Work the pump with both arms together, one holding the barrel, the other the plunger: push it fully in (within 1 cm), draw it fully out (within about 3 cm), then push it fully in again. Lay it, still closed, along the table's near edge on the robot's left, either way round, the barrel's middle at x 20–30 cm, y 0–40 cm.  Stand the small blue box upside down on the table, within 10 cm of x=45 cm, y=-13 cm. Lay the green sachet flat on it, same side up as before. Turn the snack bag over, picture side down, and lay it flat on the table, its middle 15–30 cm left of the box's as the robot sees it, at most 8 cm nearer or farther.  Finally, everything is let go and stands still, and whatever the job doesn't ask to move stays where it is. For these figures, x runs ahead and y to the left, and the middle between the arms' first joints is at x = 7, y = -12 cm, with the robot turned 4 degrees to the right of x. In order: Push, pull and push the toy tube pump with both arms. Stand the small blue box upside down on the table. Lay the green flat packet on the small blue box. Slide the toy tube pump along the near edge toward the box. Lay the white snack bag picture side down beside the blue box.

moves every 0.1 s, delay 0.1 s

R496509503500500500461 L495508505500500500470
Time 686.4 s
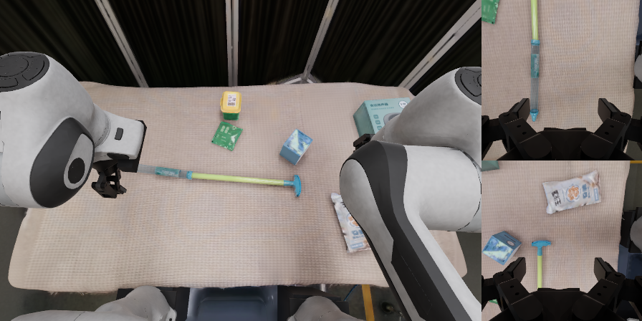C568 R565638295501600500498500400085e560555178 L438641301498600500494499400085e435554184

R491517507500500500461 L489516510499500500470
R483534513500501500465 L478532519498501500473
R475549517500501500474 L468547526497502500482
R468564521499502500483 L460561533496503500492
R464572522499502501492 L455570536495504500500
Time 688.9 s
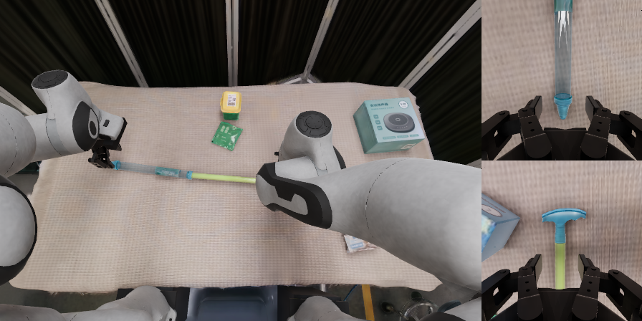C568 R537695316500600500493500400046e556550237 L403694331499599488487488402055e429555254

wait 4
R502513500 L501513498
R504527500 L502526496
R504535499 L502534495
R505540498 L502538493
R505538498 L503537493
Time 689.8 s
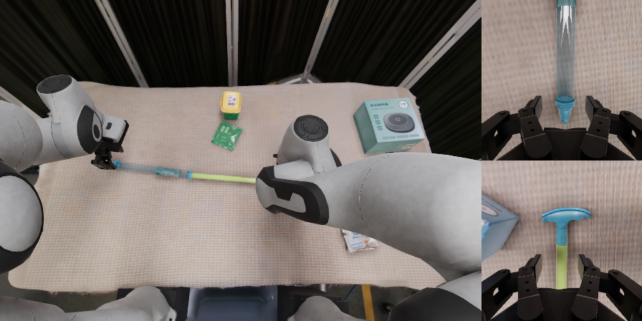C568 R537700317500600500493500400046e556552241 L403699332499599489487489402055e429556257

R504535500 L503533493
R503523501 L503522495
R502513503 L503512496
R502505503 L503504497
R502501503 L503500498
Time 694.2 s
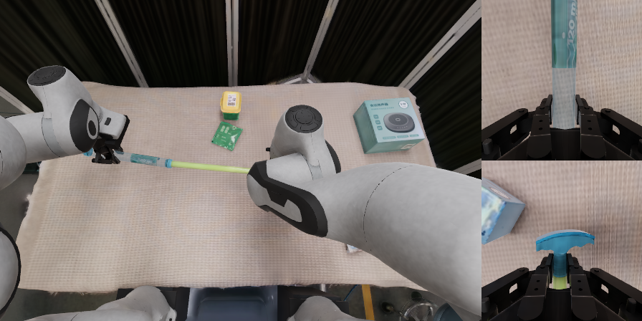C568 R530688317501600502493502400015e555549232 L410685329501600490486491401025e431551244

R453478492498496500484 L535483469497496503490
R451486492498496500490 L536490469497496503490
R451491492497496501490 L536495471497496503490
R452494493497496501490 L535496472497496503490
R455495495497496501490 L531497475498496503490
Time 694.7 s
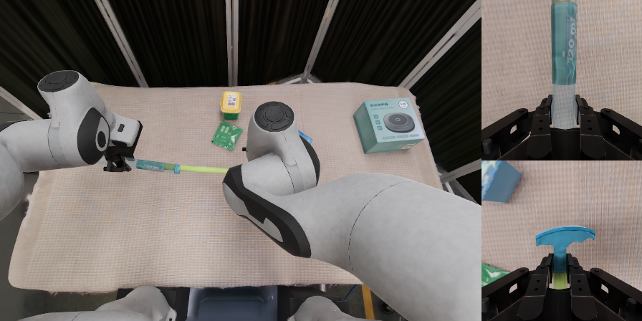C568 R515682315501600502495502400015e553548228 L422681320501599490488490401025e433548232

R458495496498496501490 L528497478498496503490
R466495498498496500490 L521497483498496502490
R473495499498497500490 L517497487498497502490
R481495500498497500490 L511497491499497502490
R487495501498497500490 L508497494499497502490
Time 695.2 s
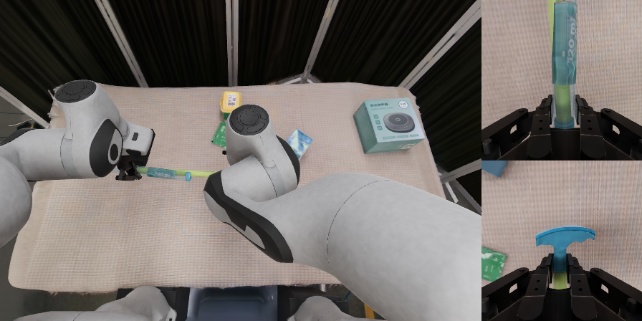C568 R504682313500600502497502400015e551549229 L430680315501599489490489401025e434547227

R490495501498498500490 L506497495499498502490
R492495501 L506497496
R492495501 L505498496
R492495501 L505498496
R493495501 L504498497
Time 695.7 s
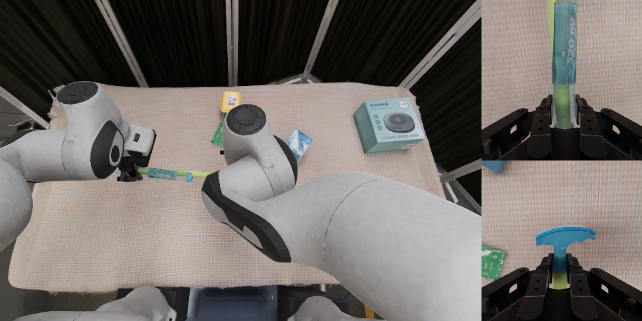C568 R504682313500600502497502400015e551549230 L431680314500599489491489401025e434547226

R495496501 L502498498
R497498500
R500499500
L498501500
R502500499
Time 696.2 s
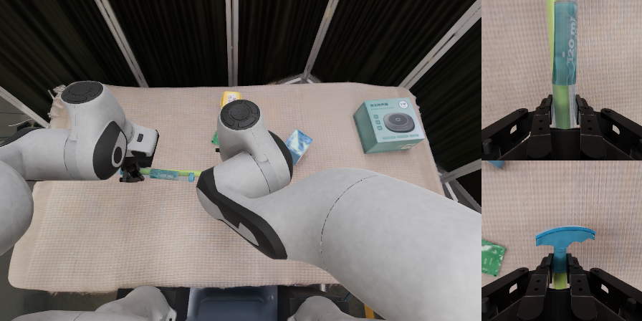C568 R502680313500600500499500400015e550549230 L432679314499599489492489401025e435547225

R502500499
R502500499
R502500500
R502500500
R502500500
R502500500
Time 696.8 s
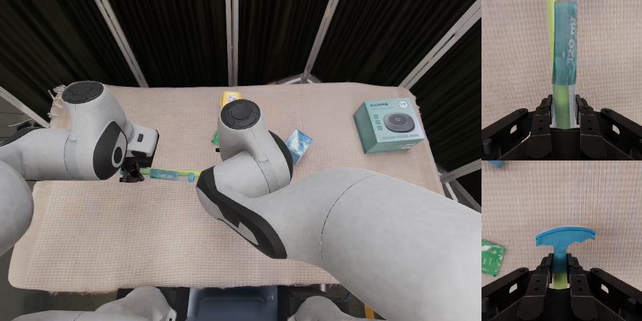C568 R502680313500600500498500400015e550549230 L432679313499599489492488401025e435547225

R502500500
R502500500
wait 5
R505500499 L495501501
R508500498 L492501501
R516500497 L483500501
R524500496 L475500501
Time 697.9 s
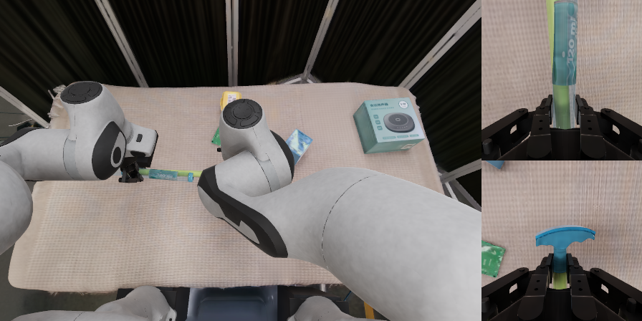C568 R503681313500600500499500400015e551549230 L431680313499599488493488401025e434547225

R534499494 L465499501
R541497493501500499490 L458498502500500499490
R546496492 L453498502
R548496492 L451497503
R547496491 L451497503
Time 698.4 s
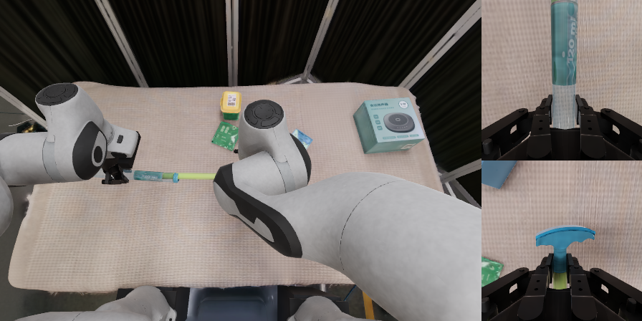C568 R514682312501600498501498400015e552548227 L419680312499599487495487401025e433547226

R546496491 L452497502
R541496491503501501490 L456497502
R537496492503501501490 L459497501501501500490
R528496493503500501490 L467497500
R531498493 L464497499
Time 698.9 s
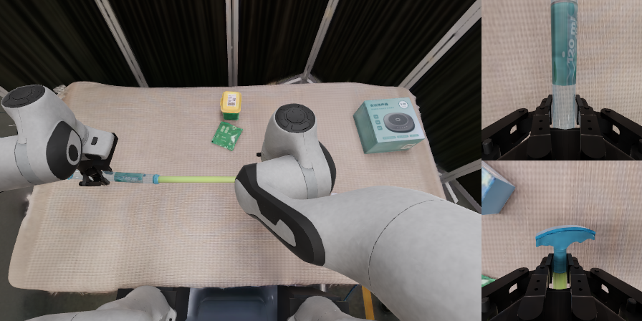C568 R525681310499600498501498400016e555547222 L407681311500599487495487401025e431547227

R531499493 L464496496501500501490
R531500492 L464496494
R531500492502499498490 L464496493
R531500492502499498490 L464495492502499501490
R527500492502499498490 L467494491
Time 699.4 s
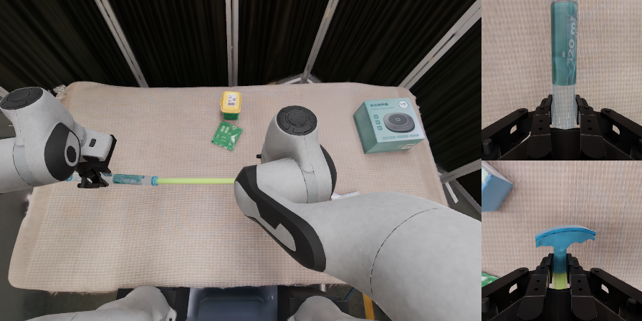C568 R524680309498600498502498400016e555547220 L406681309501599486495486401025e430547227

R524501493502499497490 L471493490502499502490
R515501493502499497490 L480492490503499502490
R506501493502499497490 L489491490503499502490
R493501494502499497490 L502491490503499502490
R481500494502499498490 L515491491503499502490
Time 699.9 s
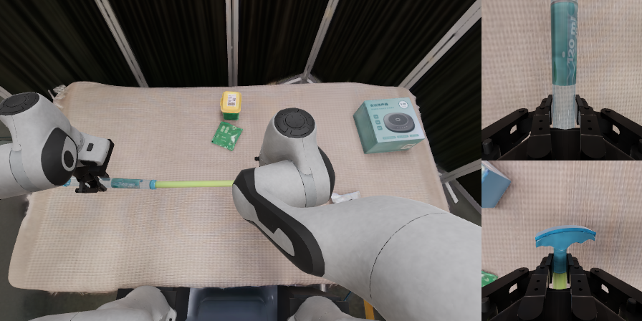C568 R523680307498600498504498400016e555547220 L405682306501599485497485401025e431547225

R468500495502500498490 L529491492503499501490
R456500495502500498490 L542492493503499501490
R449500497502500498490 L550492494503499500490
R446501499 L553492495503499500490
R449502501 L550493496503498499490
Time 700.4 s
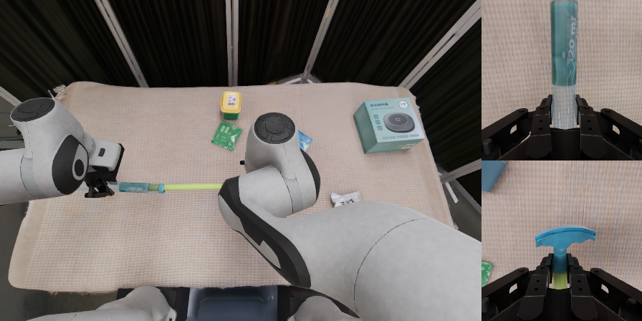C568 R512680305499600499503499400016e553547220 L414681303499599486497485401025e432547220

R453503502 L546493496503498499490
R462503502 L537494497503498499490
R469503502 L530494498503498499490
R478503502 L522494499503498498490
R484502502 L516494500503498498490
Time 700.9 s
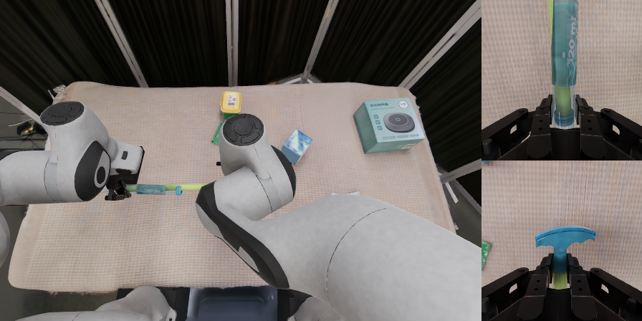C568 R501680305499600500504500400016e551548223 L424681302498599486497486401025e434547217

R488502501 L513494501503499498490
R490502501 L512494501503499498490
R490502500 L512494501503499498490
R490502500 L512494501503499498490
R491503500 L511494501502499498490
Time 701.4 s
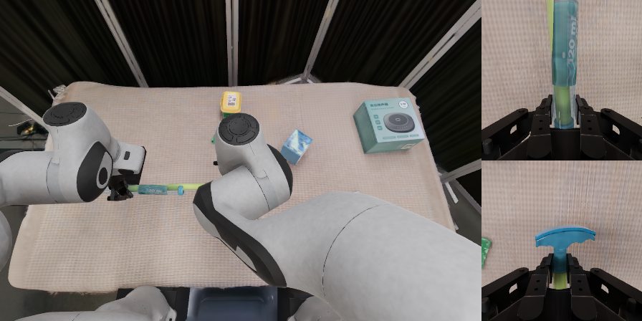C568 R500680305500600500505500400016e551548224 L425681301498599486498486401025e434547216

R494503499 L508495502
R498504499 L504496502
R501504499 L501497501
R502503499 L500498501
R503502499
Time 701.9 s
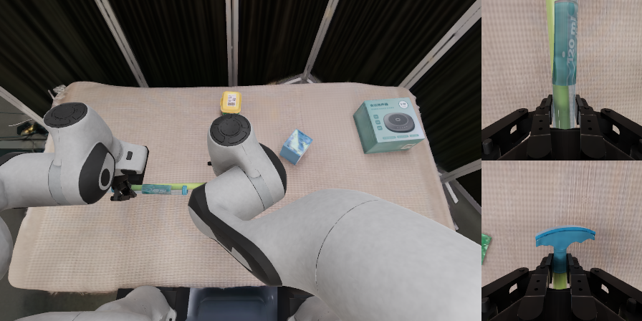C568 R497680305500600500505500400016e550548226 L428680301500599488498488401025e434547214

R502500500
R502499500
R502499500
R502499500
R502499500
R502499500
R502499500
R502499500
R502499500
R502499500
R502499500
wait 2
R501499500501499500540
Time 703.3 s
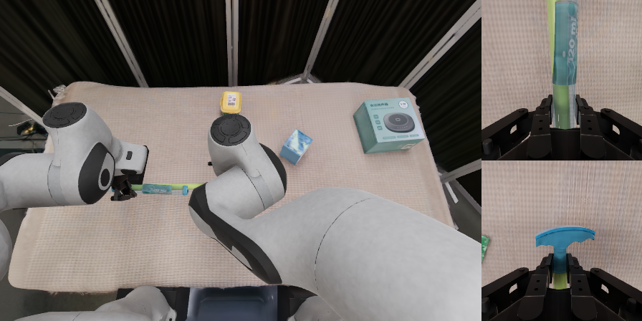C568 R498681305501600500504500400016e550548226 L428680302500599488499488401025e434547214

R501499500501499500540
R501499500501499500540 L498501500
R501498500501499500540 L498502498
R500498501501499500540 L499504496
R500498501501499500540 L499504496
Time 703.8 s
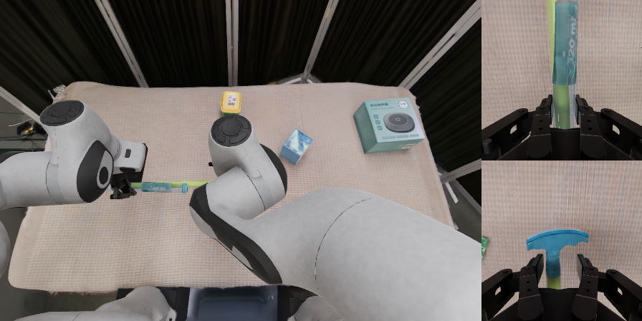C568 R498681305501600499504499400047e550548226 L428679303501599489500489401025e434547214

R500498501501499500534 L499503497
R500499501501499500525 L499502498
R500500500500499500517
R499500500500499500509
hold
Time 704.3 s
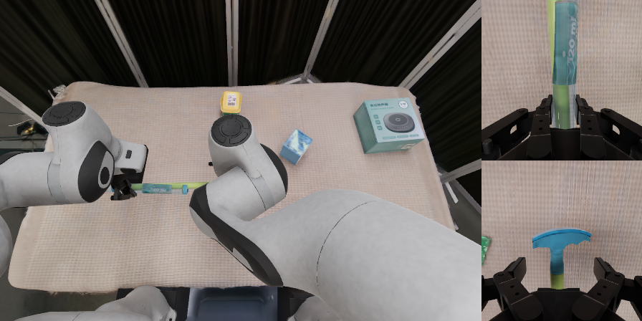C568 R498680305501600500504500400084e550548226 L428680302501599487500487401025e434547215

hold
hold
hold
hold
hold
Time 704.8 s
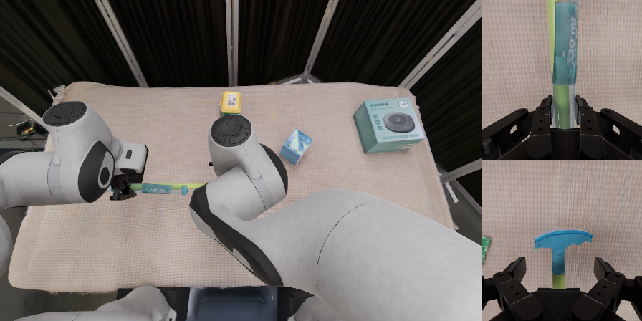C568 R498680305501600500505500400085e550548225 L428680302500599487499487401025e434547215

hold
R502488500
R505475500
R519461509500491501500
R532450517499481501500
R550464533499472501500 L494492496
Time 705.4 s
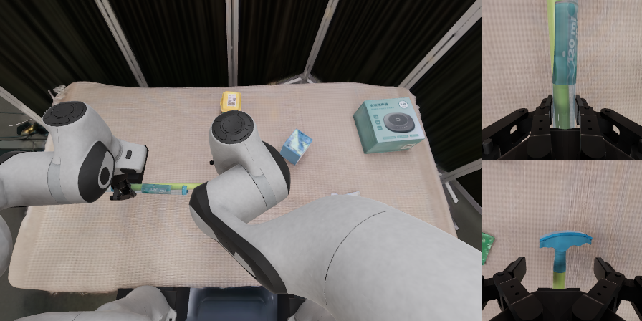C568 R501675306501600501511501401085e551548223 L428680302500599487499487401025e434547214

R562483545499466501500 L488484493
R567507551498465501500 L473470484
R569523555497465500500 L461459477
R566533559497466500500 L446453469
R562538564498468500500 L437451463
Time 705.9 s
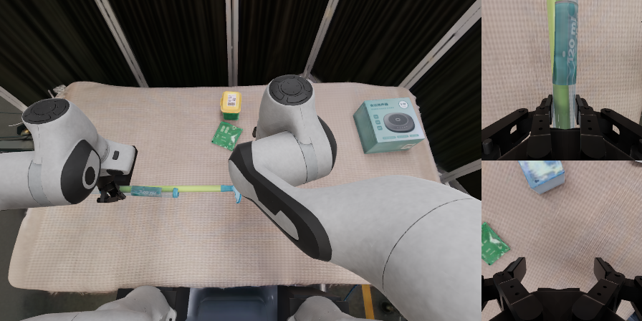C568 R525670321501600502551501414085e556547223 L420673298499599486498486401025e435548207

R559538565498471500500 L431458458503499499490
R558537564499473500500 L429466455503499499490
R549530557499479500500 L428481454
R540524549499484500500 L429494453501499499490
R524516535500490500500 L431513455
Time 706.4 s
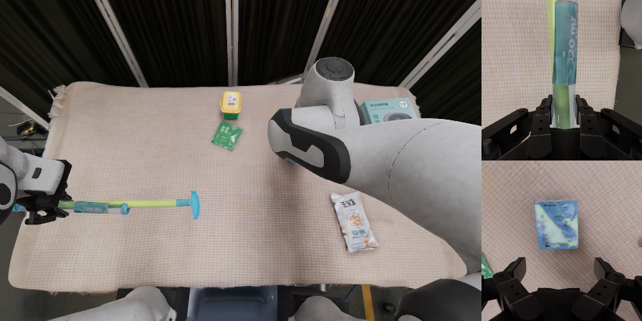C568 R549681340500600500578500437085e558552242 L390660281499599488500488401025e438552189

R511511524500495500500 L434527457500499498490
R503507515 L440546464
R500505511 L444561470
R500504509 L454577477499499499490
R500504508 L462586482
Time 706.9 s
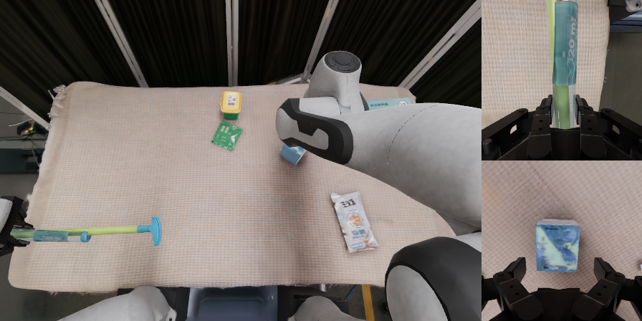C568 R551683344500600500581500441085e559554247 L370670267500600490500490400025e436552193

R500505507 L473588488497499500490
R500504505 L479587491496500501490
R500503503 L486573496497499501490
L489560498497499501490
L490546499497500502490
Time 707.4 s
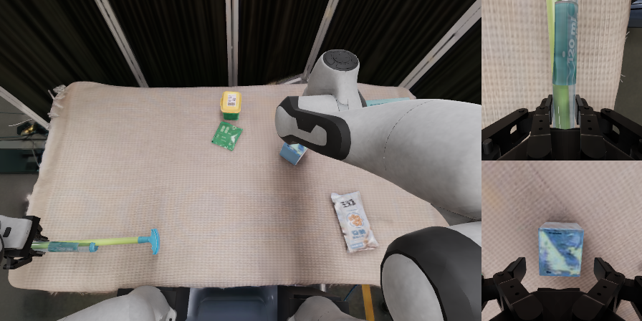C568 R551684346500600500581500441085e559555249 L364697263502599490501490400025e422548220

L489537500
R501498499 L488524501
R501499499 L489515502
R501499498 L489508502
R501499498 L490504503
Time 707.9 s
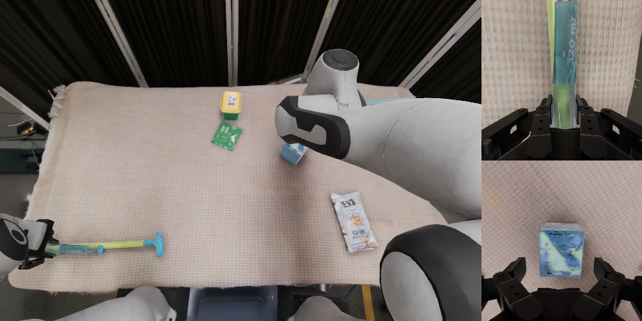C568 R551684347500600500581500441085e559555250 L363708262502599488500488401025e416551237

R501499498 L491503503
R501499498 L492503503
R500499498 L494503502
R500499498 L496503501
R500499498 L498502501
